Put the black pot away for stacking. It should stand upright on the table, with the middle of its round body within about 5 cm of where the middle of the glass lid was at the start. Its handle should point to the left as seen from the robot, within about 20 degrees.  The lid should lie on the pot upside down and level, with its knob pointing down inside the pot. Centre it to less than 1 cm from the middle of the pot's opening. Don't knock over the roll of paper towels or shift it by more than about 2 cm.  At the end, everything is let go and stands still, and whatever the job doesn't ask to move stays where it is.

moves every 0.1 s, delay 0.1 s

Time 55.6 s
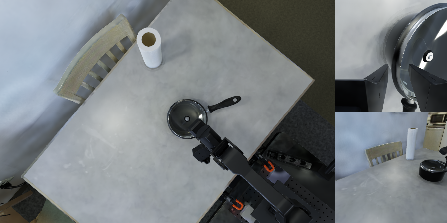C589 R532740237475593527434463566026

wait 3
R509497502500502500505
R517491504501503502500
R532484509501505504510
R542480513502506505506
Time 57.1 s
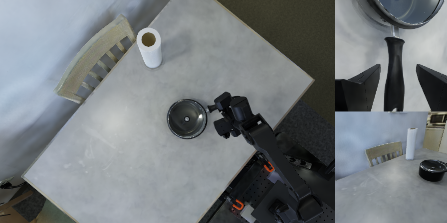C589 R551735263470588536451453574046

hold
hold
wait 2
R497506503
R495514506
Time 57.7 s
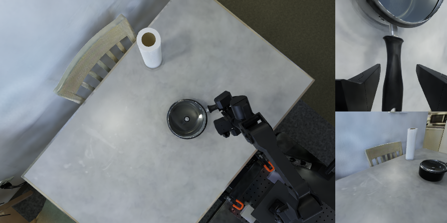C589 R551735263470588536451453574046

R493520509500499501496
R491523511
R492520509501500500494
R495514507
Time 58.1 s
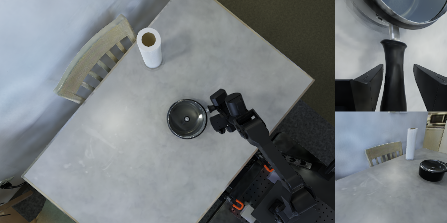C589 R548743267469588536451453573039

R497507503500500500483
R500503502500500500483
hold
hold
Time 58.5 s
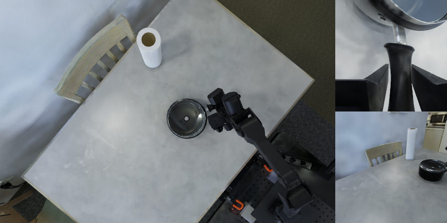C589 R547747268469588536450453573025

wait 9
R501501494497504501500
R503501489495509502500
R505503478492518504500
R506503470489524505500
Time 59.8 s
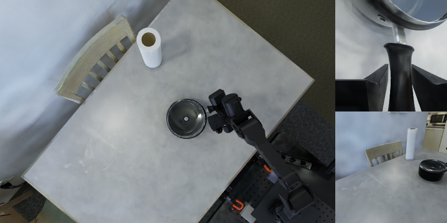C589 R548747265471589535458455579025

R504504460486532507500
R501503455486536509500
R494503454486538512500
R489502457486538513500
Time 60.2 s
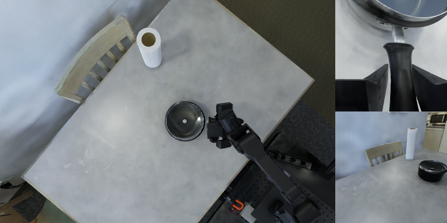C589 R549747249477592531501469595025

R484501461486538515500
R480500463487537515500
R476500467486537515500
R473499469485537515500
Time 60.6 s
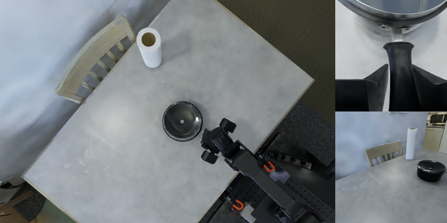C589 R543748233476593526554491584025

R470498473485537515500
R467499475485536515500
R463498479485535518500
R461498481484534520500
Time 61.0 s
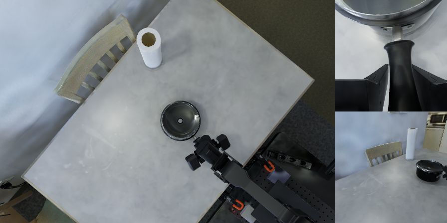C589 R531748222470593521587518545025

R457496485484533521500
R454496488483532522500
R452495493484529523500
R451495497484528524500
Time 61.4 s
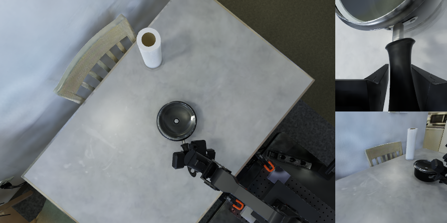C589 R513747216454586520588548496024

R452496502486523524500
R453495506487520524500
R460495508489514522500
R467497509492510519500
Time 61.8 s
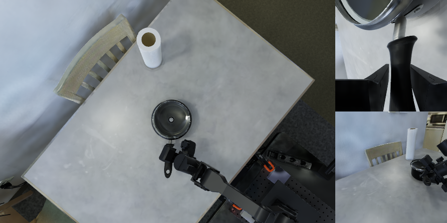C589 R494745216435572523561568460024

R478498507495506514500
R484498505496504510500
R493500502498502504500
R498501500
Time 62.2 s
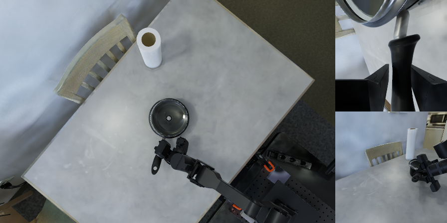C589 R486745219425561525544574450024

hold
hold
R500500500499500500491
R500499500500500500491
R493499493500502500495
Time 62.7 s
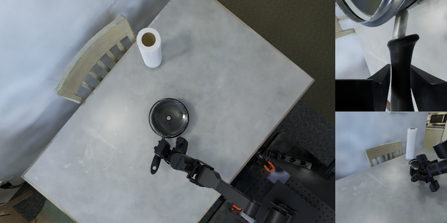C589 R485745219425561524544574449020

R486498488500504500500
R475497479499506501500
R469497473499507501506
R468498472499509501500
